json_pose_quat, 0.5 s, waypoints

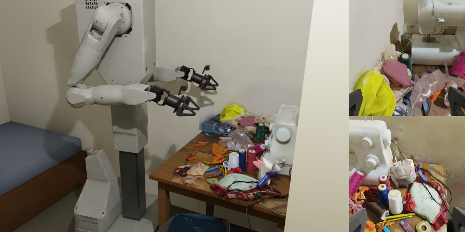R 453 -240 338, 94 2 -33, 3 -100 1, 89. L 454 259 329, 94 3 -35, 2 -100 -2, 90. Base. Camera 832 -1791 894, -28 90 -34, 95 30 0
{"right": {"position": [0.453, -0.240, 0.338], "rotation": [0.005, -0.815, -0.014, -0.580], "gripper": 0.089}, "left": {"position": [0.454, 0.259, 0.329], "rotation": [0.015, -0.822, -0.001, -0.570], "gripper": 0.090}, "base": [0.000, 0.000, 0.000]}

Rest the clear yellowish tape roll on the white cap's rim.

{"right": {"position": [0.453, -0.240, 0.337]}, "left": {"position": [0.454, 0.259, 0.328], "rotation": [0.015, -0.822, -0.001, -0.569]}, "base": [0.024, 0.006, 0.000]}
